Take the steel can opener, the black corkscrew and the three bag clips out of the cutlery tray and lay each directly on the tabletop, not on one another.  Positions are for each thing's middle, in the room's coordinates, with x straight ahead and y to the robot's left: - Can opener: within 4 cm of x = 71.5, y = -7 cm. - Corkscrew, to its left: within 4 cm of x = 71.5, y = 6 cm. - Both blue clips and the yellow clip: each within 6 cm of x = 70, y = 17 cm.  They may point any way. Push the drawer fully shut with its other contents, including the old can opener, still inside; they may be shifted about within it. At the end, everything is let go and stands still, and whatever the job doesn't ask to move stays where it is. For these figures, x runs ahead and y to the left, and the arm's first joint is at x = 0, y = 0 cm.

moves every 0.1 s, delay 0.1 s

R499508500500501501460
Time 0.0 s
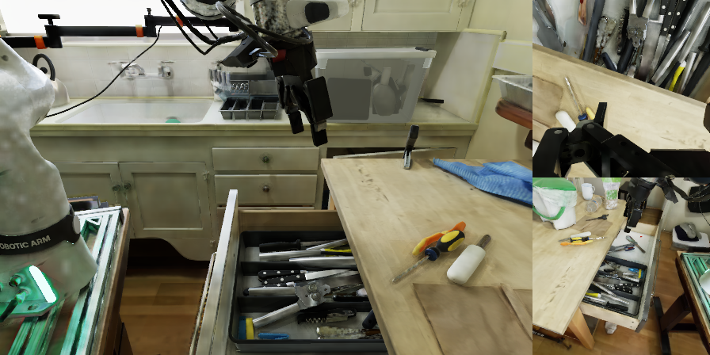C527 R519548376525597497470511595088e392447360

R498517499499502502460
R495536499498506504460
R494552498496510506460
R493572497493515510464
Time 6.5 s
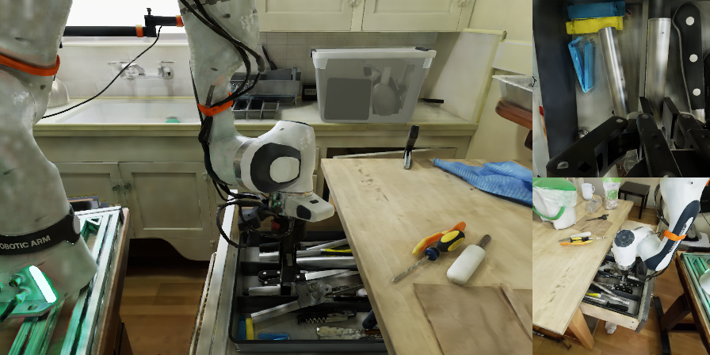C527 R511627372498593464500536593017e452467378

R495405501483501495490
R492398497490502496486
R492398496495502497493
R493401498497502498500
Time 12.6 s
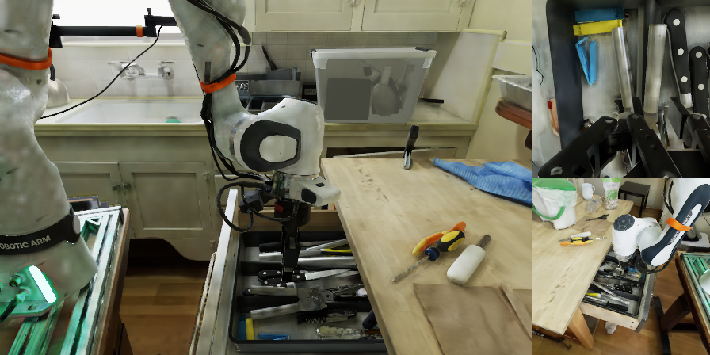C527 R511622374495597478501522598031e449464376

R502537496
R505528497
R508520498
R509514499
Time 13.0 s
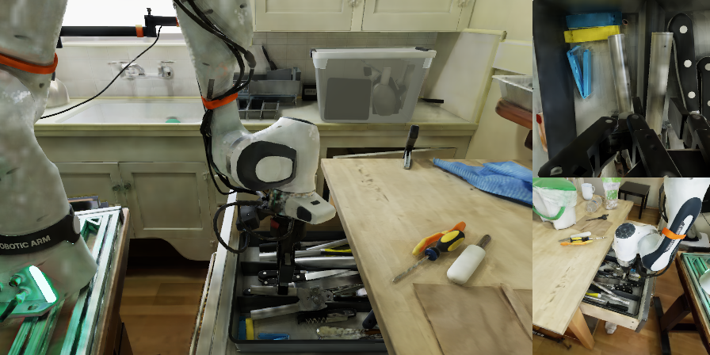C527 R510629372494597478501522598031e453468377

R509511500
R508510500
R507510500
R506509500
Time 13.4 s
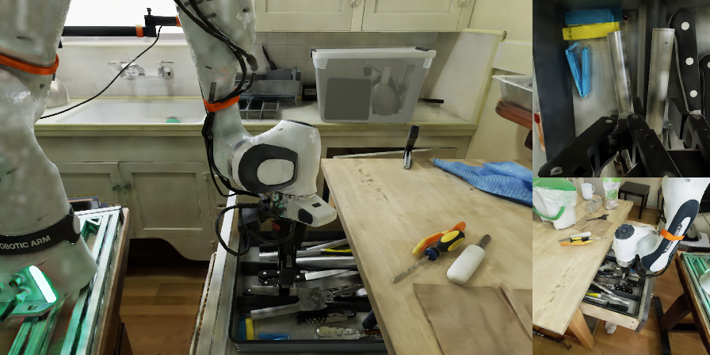C527 R511630372494597478501522598031e455469378

R504508500
R503505499
R502501499
hold
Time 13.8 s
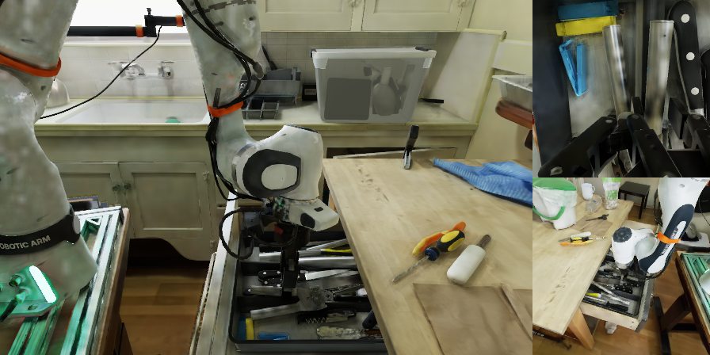C527 R512633373494597477502523597031e456471379

R500497499
R499497499
R498497500
R498497500
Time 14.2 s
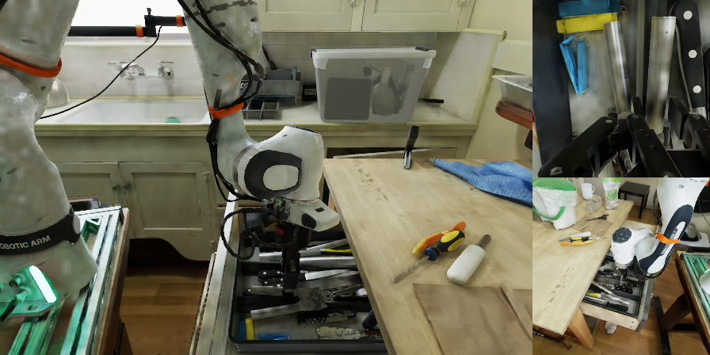C527 R512633372494597477502523597031e457471379

R498497500
R498497500
R498497500
R498497500
R498497500
R498498500
R497498500
R497499500
R498499500
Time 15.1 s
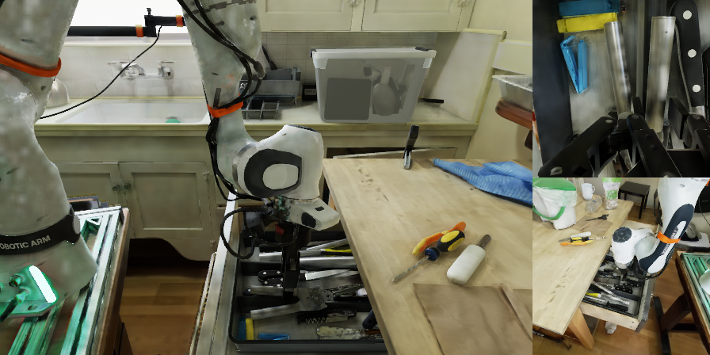C527 R512632372494597477502523597031e456471379

hold
hold
hold
R500501500500500500469
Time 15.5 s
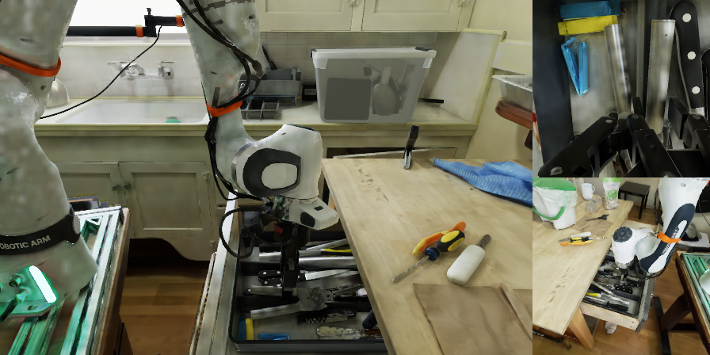C527 R512632372494597477502523597031e456471378

R500501500500500500469
R500501500500500500471
R500501500500500500481
R500501499500500500483
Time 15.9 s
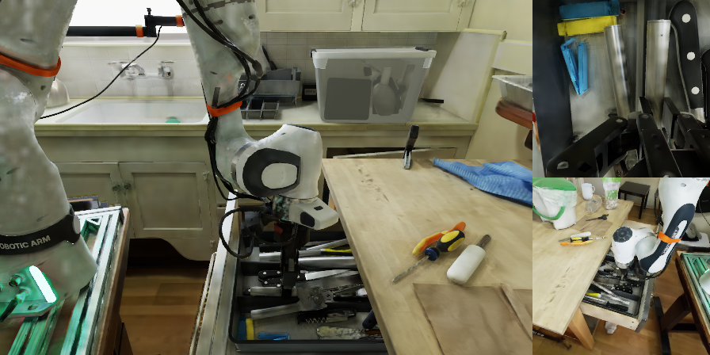C527 R512632373494597477502523597017e456470379

R500501499500500500483
R500501499500500500483
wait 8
R500494499
R500488499
R500473498488500497490
R499458497476500495490
R497437499473500495490
R494422503476500495490
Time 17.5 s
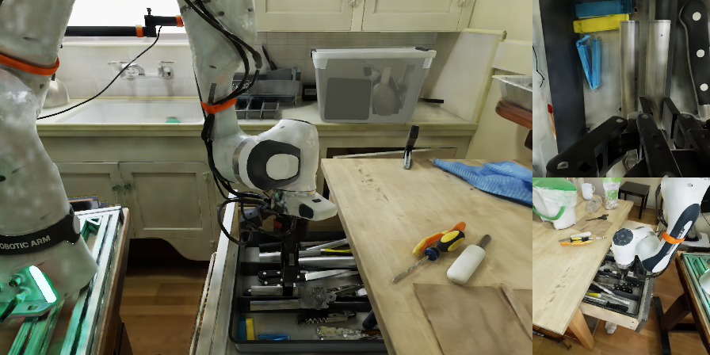C527 R512626370497593462501538593017e450467382

R494410505485501495490
R492402502492501496490
R495400501496501497490
R498401503498501497490
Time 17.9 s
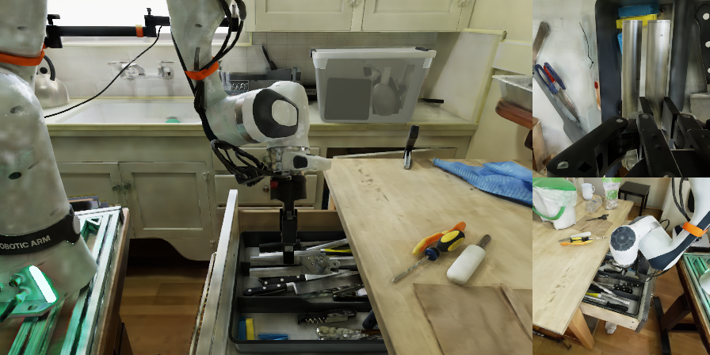C527 R512603372502587450504550587017e437458382

R512415511498500498490
R526430519498499498490
R548453527497499499490
R565471535496499499490
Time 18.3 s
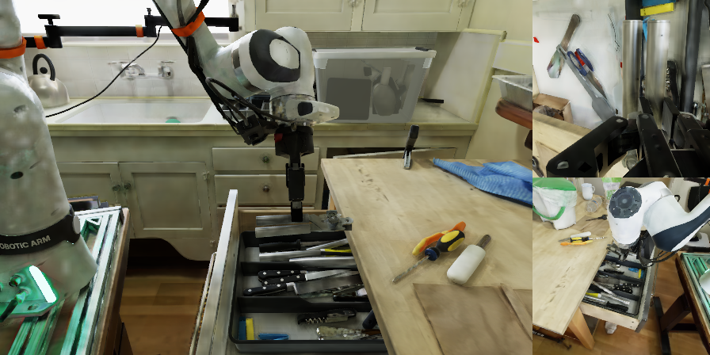C527 R518581373506586449508550586017e428452376

R576486540496499501490
R583497544495500501490
R586504546495500502490
R588506546496500502490
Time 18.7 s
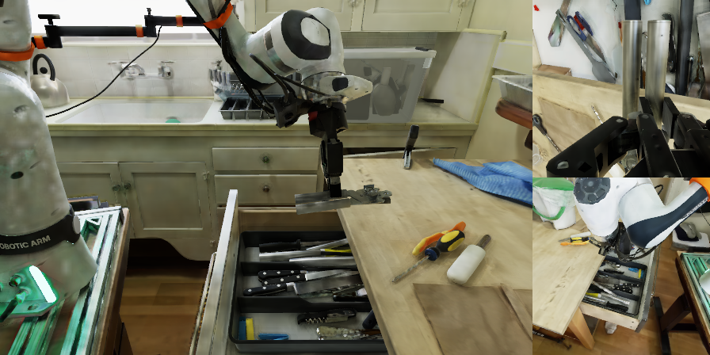C527 R539575381510584447509552585017e436458383

R588509546496500503490
R587510546497500503490
R575520542498500503490
R562531539499500503490
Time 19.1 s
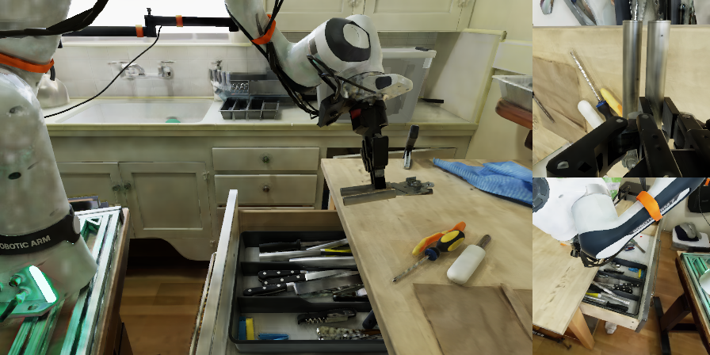C527 R563577390512582444511555583017e451472393

R542535531500500504490
R527534526501500505490
R515527522501499505490
R508520521502499504490
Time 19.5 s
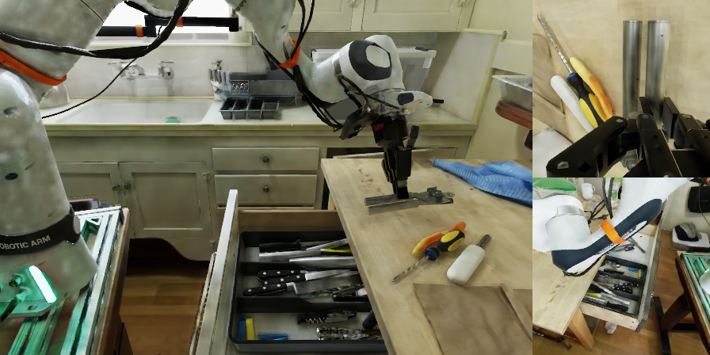C527 R574587393511581442511557581017e460485398

R504512520502499504490
R501508520503500504490
R500505519503500504490
R499505518503500504490
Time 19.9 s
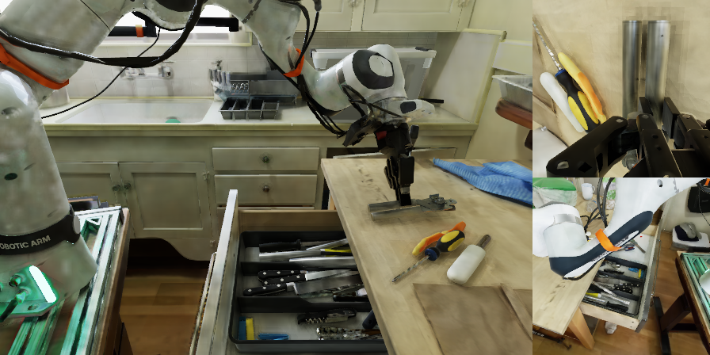C527 R575589394511580441511558581017e462489399

R498505518503499504490
R497505518503499504490
R497505518503499504490
R497505516503500503490
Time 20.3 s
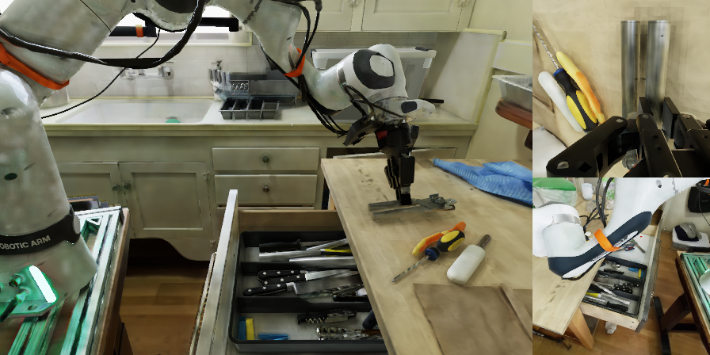C527 R575589395510581442509557582017e463489399

R499504512
R500503506
R500503502
R500503500
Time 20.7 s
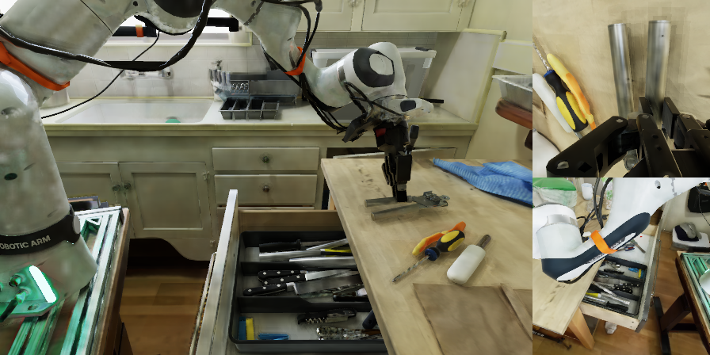C527 R575589398509582444509556583017e463491399

R500503500
R500503500
R500503500500500500514
R500503500500500500513
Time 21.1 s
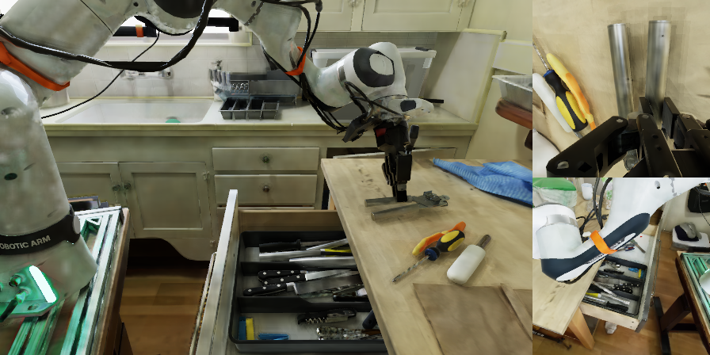C527 R575589398509582444509556583017e463491399

R500503500500500500513
R501501499500499500506
R502497499
R502496499
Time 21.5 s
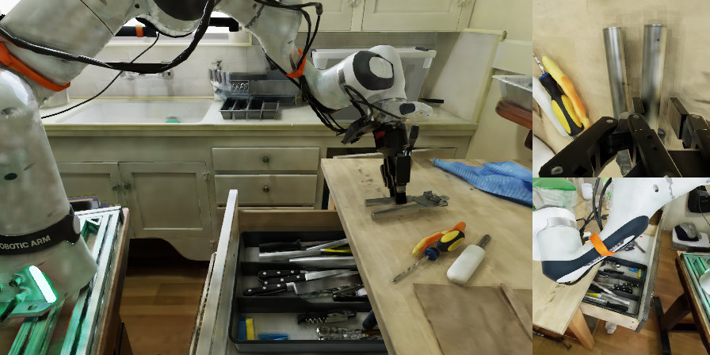C527 R574591398508582444508556583030e463492400

R502496499
R502496499
R501497500
R501497500
R500498500
R498490504
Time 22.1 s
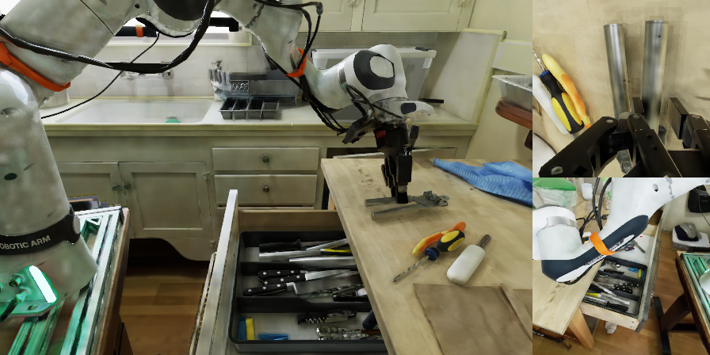C527 R575591398509582444508555583030e463491399

R497483509
R490475510
R481469510
R462475496503500501500
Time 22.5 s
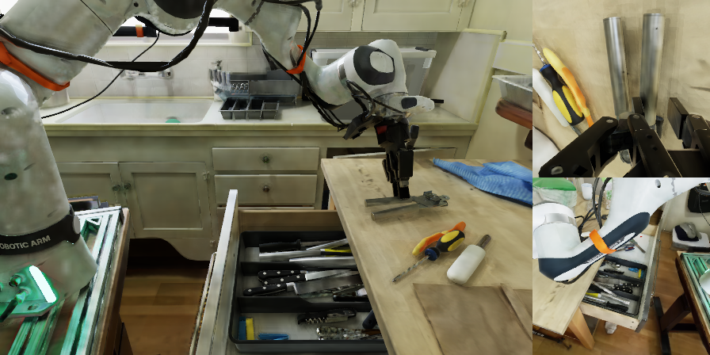C527 R576587401511583445508554584030e461488399

R445482480506499501500
R428491462512498500500
R435495464511498499500
R422498456516496499500
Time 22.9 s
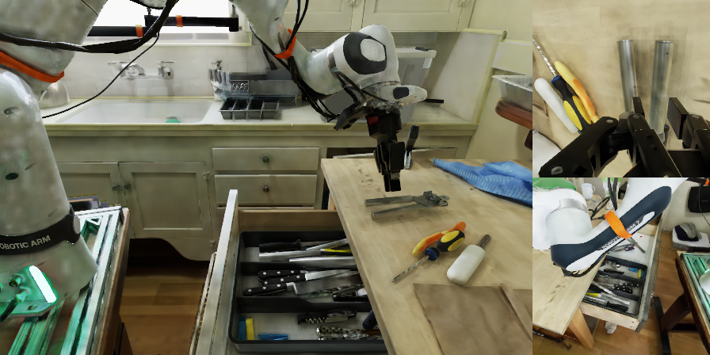C527 R566583396512587453507547588030e454476393

R412500453521494498500
R402501447526492497500
R393500442528492497500
R387500443529492498500
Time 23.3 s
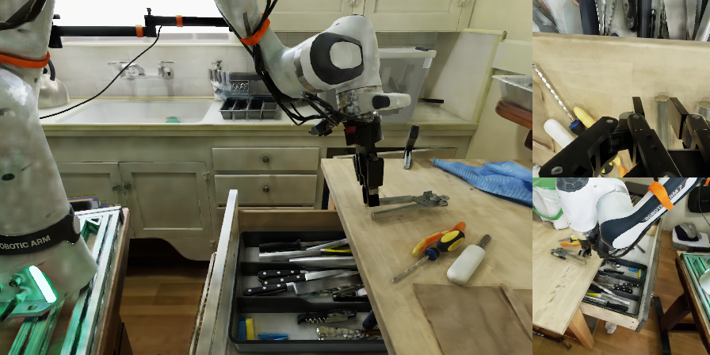C527 R549584381518594472502528596030e440460379

R392508450526493498500
R401516457523494498500
R423535468516496498500
R444552477510498499500
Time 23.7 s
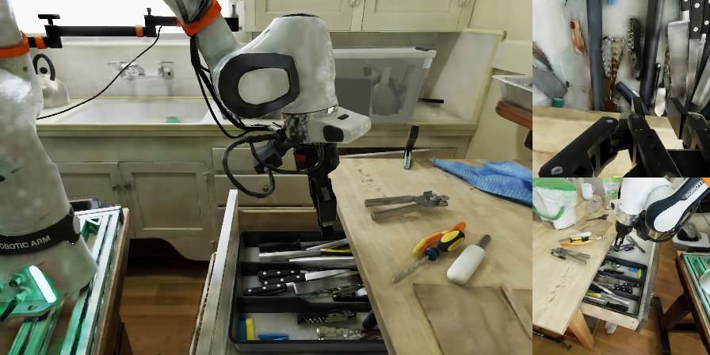C527 R523588365520598497496504600030e427451366

R470569488504499499500
R491582493
R504584496
R510583497498500502500
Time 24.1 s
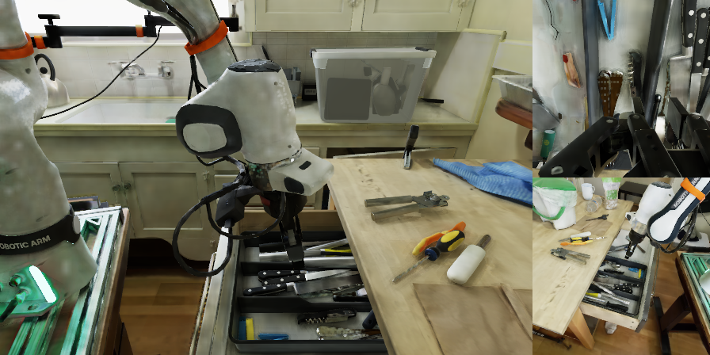C527 R515606362523597502495499600030e434455366

R512567498
R513550498
R510530498
R507516500
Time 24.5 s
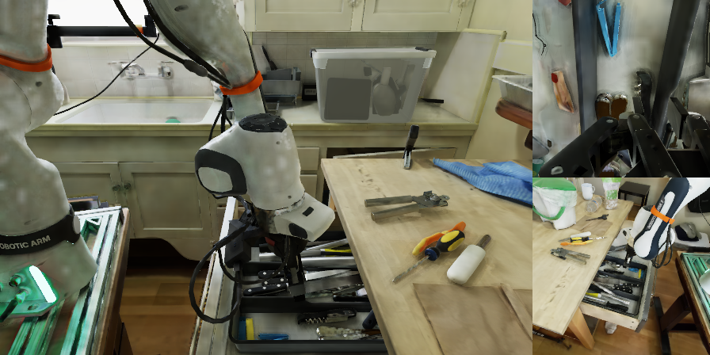C527 R518622362521598501495500600030e450464366

R504507501
R502503501
R500502501
R499503500
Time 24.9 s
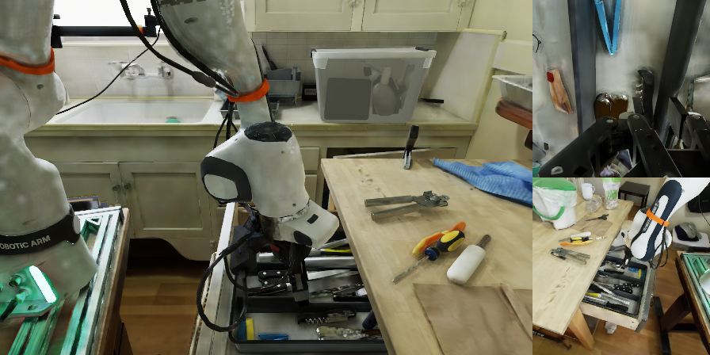C527 R519623362521598501495500600030e453466365

R499503500
R499503499
R499502499
hold
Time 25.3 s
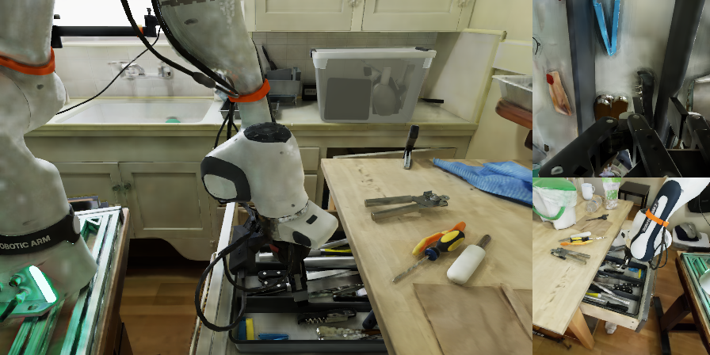C527 R519624362521598501496500600030e453466365

hold
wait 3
R502508501
R505516501
R508528501
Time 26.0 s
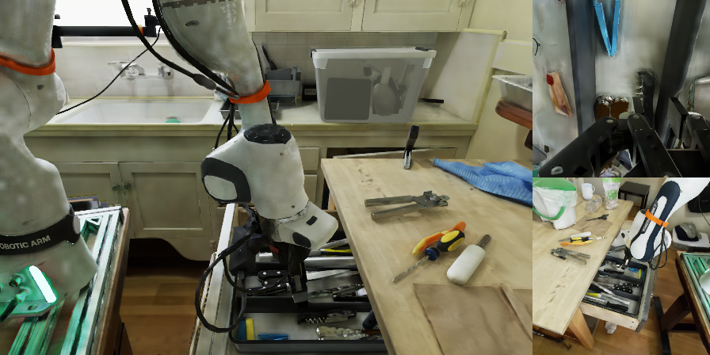C527 R519625362521598501496500600030e455468364

R510538500
R510537499
R509532499
R508524500
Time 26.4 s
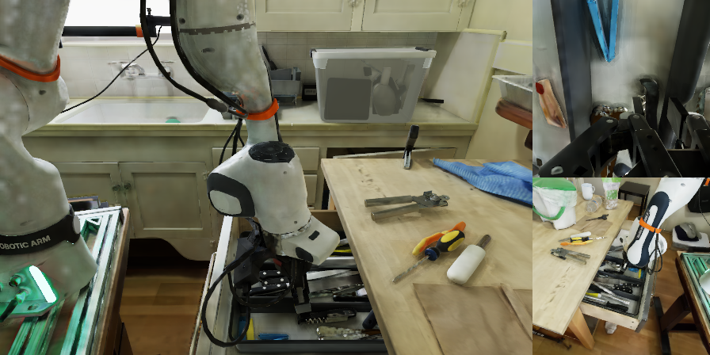C527 R521634362521598501497500600030e461474362

R507518501
R506512501
R505508501
R504505501
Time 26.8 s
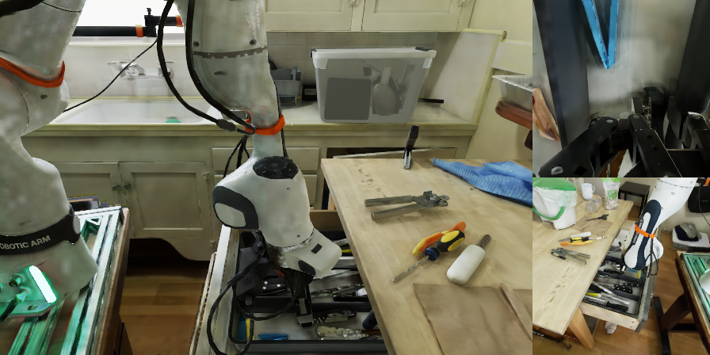C527 R522638362521598501497500600030e465479361

R503502501
R502501501
hold
hold
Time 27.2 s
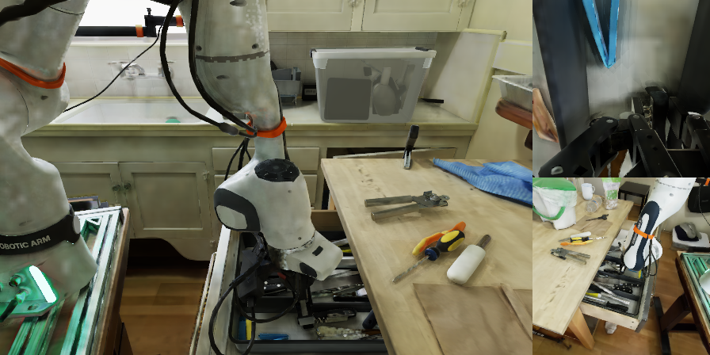C527 R522639362521598501497500600030e466480361

hold
R500500501500500500470
R499500501500501500470
R499500501500501500473
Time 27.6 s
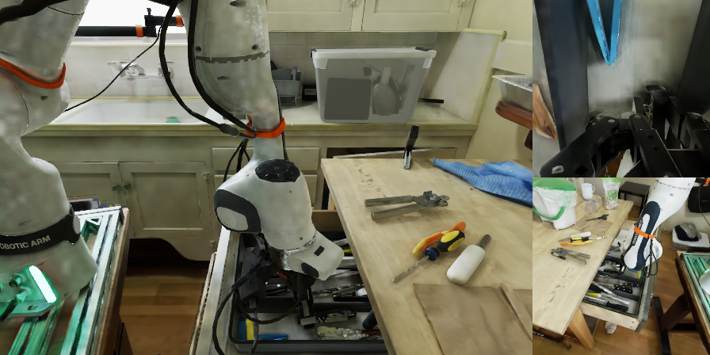C527 R523639362521598501495500600023e466480361

R499500501500501500477
R499500500500501501477
R498500500500501501477
hold
